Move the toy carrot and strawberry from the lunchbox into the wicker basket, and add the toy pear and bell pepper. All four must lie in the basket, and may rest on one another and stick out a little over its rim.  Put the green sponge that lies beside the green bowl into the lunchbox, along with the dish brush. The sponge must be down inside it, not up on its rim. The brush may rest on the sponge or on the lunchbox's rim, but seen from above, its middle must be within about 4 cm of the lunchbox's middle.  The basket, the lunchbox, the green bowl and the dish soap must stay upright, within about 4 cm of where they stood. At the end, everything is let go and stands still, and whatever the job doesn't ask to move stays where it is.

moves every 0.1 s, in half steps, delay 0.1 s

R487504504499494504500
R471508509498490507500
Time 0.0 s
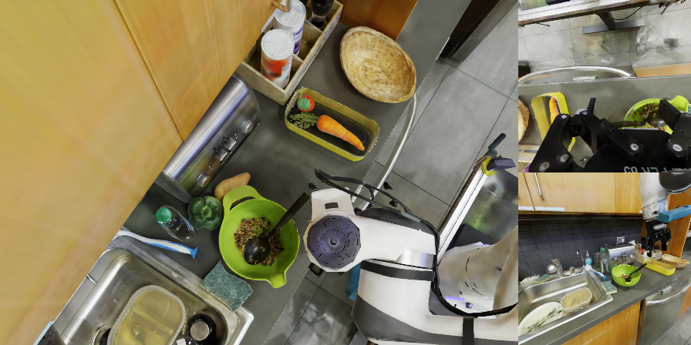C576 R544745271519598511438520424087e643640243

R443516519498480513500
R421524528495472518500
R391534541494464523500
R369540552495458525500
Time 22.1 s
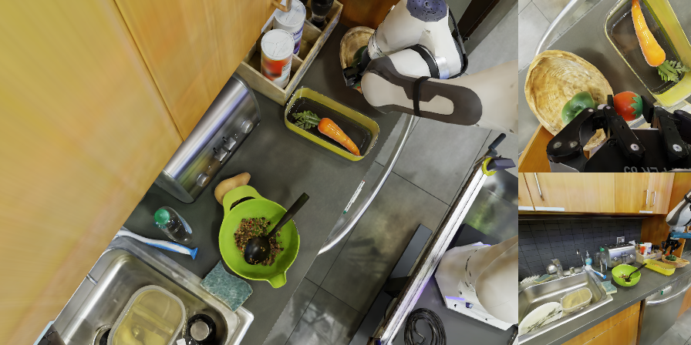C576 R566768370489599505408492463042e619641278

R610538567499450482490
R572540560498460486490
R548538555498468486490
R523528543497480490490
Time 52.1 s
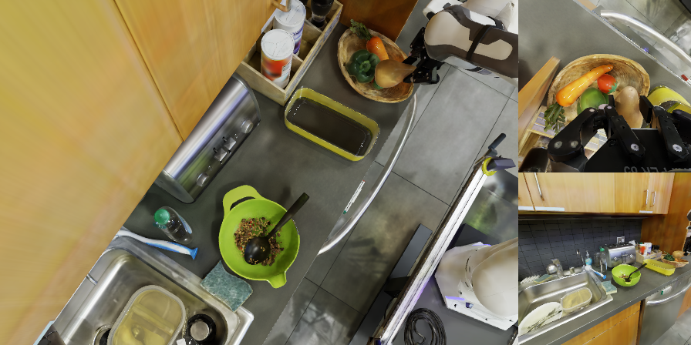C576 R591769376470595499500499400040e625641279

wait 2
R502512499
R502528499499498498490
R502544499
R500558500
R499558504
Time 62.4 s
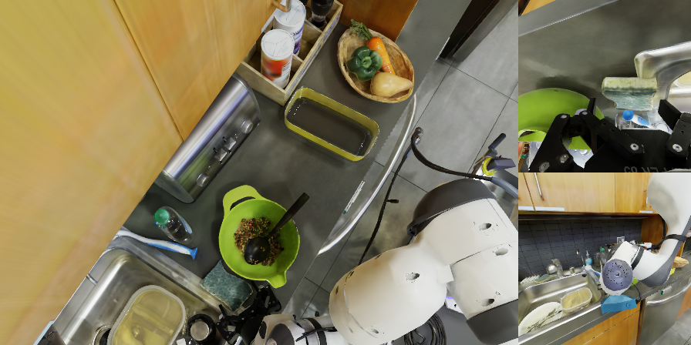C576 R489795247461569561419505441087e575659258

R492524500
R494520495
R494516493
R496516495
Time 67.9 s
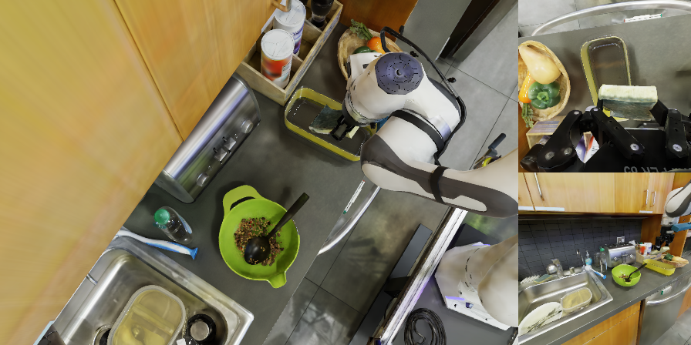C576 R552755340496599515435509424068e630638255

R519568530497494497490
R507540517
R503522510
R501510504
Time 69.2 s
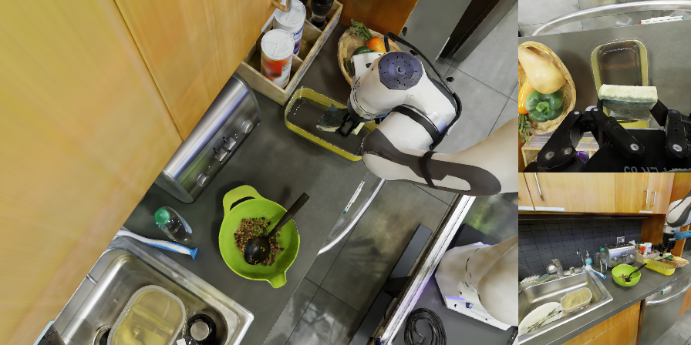C576 R557766345497599513438509422068e625638262

R496498501
hold
hold
hold
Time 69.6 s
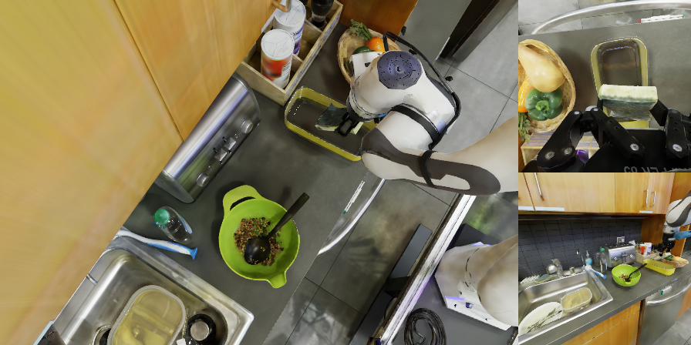C576 R556766345497599514438509422068e625638263

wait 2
R496506501503498503490
R489510505508494506490
R477524513515486516490
R466536519521478523490
R469556515522478525490
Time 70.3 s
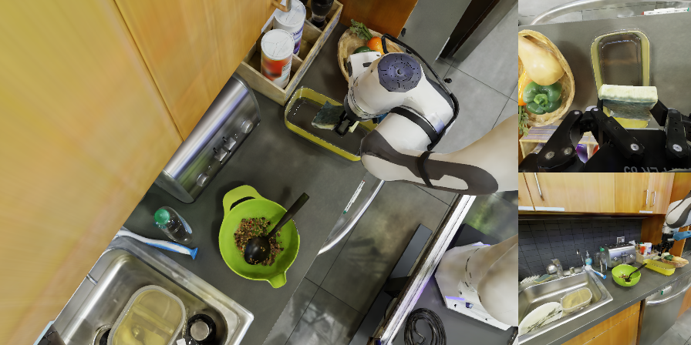C576 R553766347493598517441510420067e624638264

R473570514521478523490
R486580510515486516490
R494584508510492512490
R500578508506496507490
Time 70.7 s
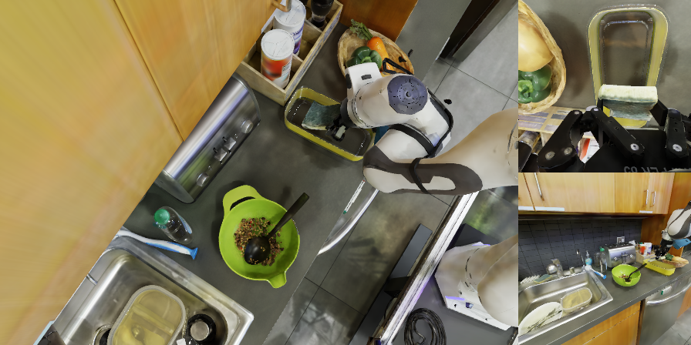C576 R549776349481595525448512416067e619640271

R505570509504498505490
R504556507
R502546506
R497526505502504506490
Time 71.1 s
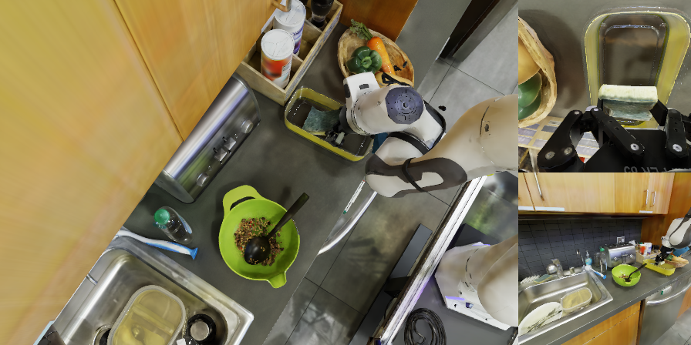C576 R550787350480595526450513414067e612643280

R493512504502504506490
R490500503502504506490
R492496502
R494496500
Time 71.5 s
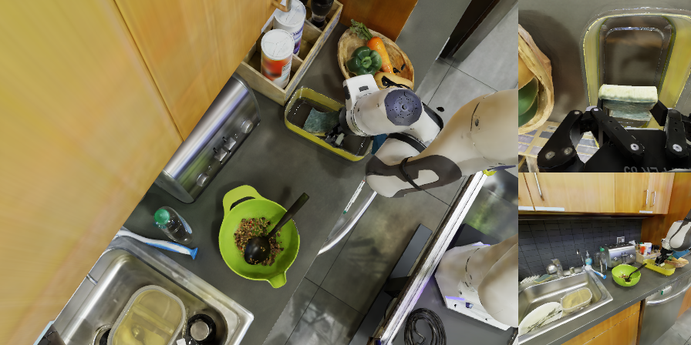C576 R551789351480594526450512414067e610644283

R494496500
R495498497
hold
R501500496
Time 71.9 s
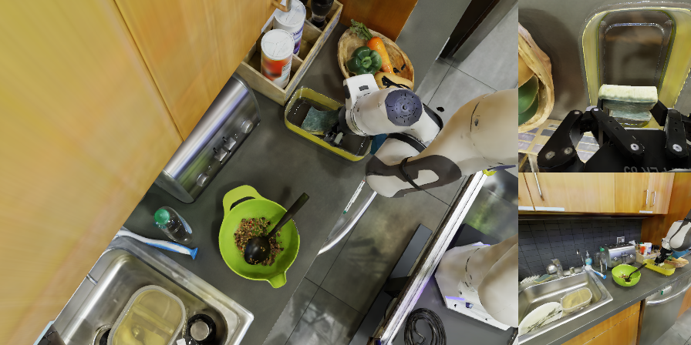C576 R550789351478594527448512415067e610644283

R501500496
R503500495
R503500495
R503500497
hold
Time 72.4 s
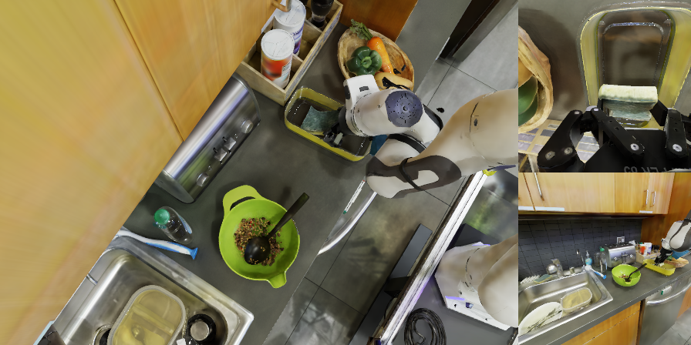C576 R550789351478594527448512415067e610644283

hold
hold
hold
R500496500502500499515
R502496501502500499515
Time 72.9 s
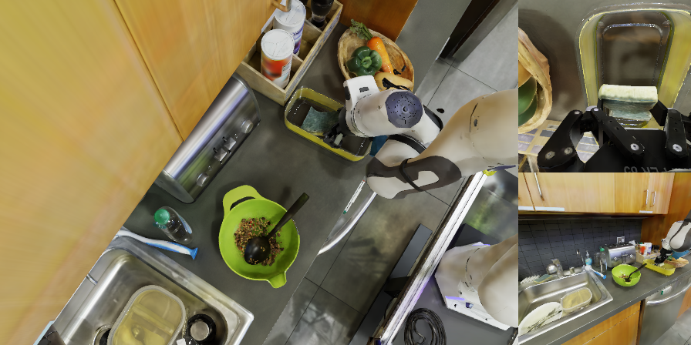C576 R550789351478594527448512415067e610644283

R502496499500500500515
R500496500500500500508
hold
R502496499
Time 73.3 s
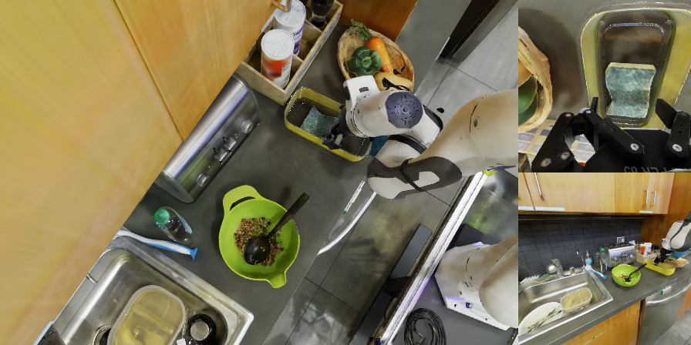C576 R550789351478594527448512415081e610644283

R501482498
R499466496
R498436494
R501414489
R495398476
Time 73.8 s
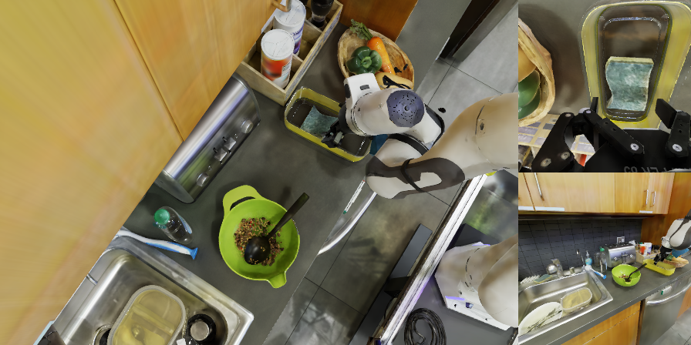C576 R548784351477593528447512416081e613643279

R489390464
R470394436499496496500
R452402410499496496500
R432410385499498496500
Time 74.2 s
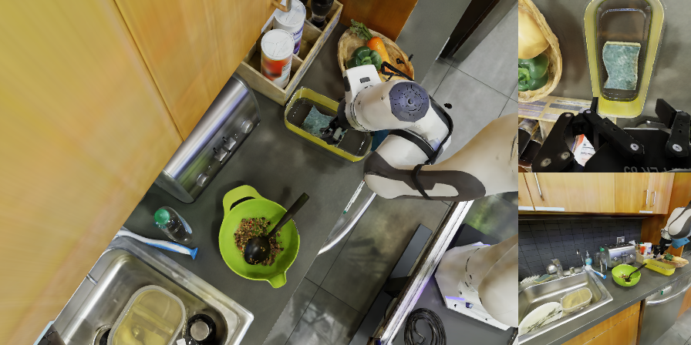C576 R545769347477593528449513415081e621639267

R419414368501498496500
R411424362502498493500
R407430365504496493500
R400442369505496490500
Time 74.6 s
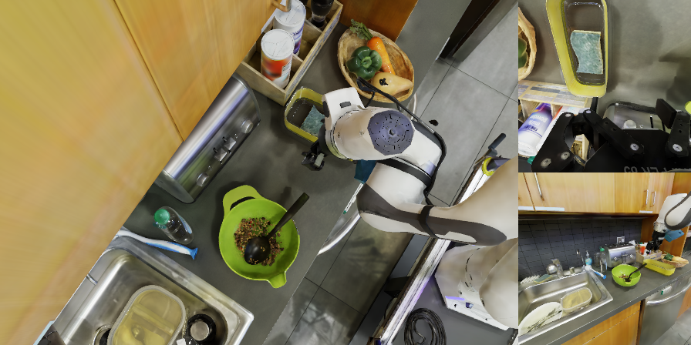C576 R532757327478593528451514414081e628638254

R395450371507494489500
R386462371507492488500
R382472370507492488500
R376482370507492488500
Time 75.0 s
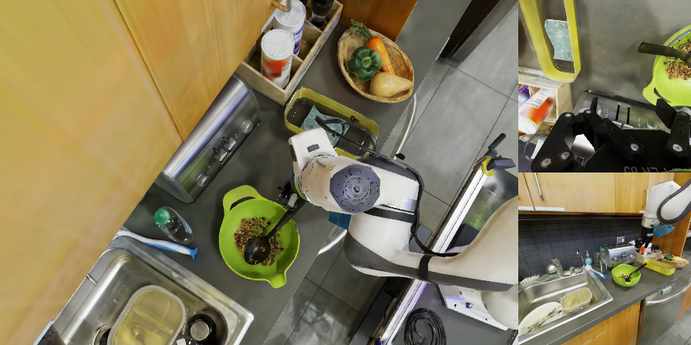C576 R518749307480593532455520413081e628639248

R369492368507490488500
R364498365506490486500
R359502365504490486500
R355504364504490486500
